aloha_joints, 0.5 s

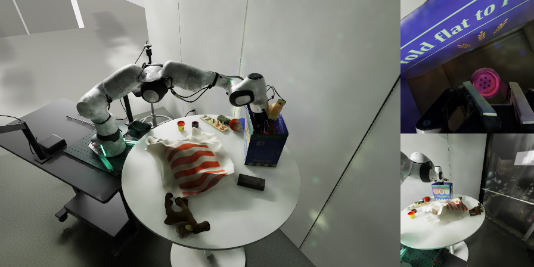R joints 20 56 11 -55 -10 127 -147, 765 386 111, 24 12 -96, -4 -99 -14, 50. Camera 941 -609 857, -39 68 -62, 87 50 0
[0.357, 0.982, 0.195, -0.952, -0.173, 2.213, -2.562, 0.57]

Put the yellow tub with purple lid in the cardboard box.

[0.357, 1.026, 0.196, -0.925, -0.174, 2.229, -2.546, 0.12]
